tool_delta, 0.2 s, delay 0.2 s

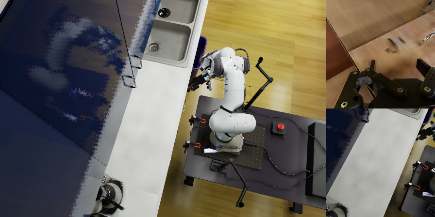R 191 1827 891, -79 53 -32, -4 -56 -83, 88. Camera 1711, 0 93 37, 100 0 0

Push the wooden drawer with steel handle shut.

R489498511500501500500
